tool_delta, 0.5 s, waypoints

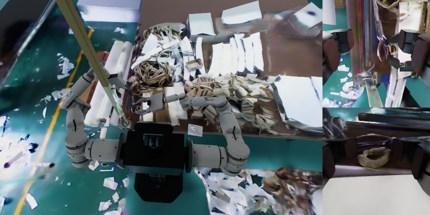R -227 1360 709, -86 51 2, 2 -1 100, 57. L -315 1252 783, 26 96 5, 96 -26 -6, 101. Camera 1393, 0 88 47, 100 0 0

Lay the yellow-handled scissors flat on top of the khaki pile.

R504493495500500500499 L501508501499500501499
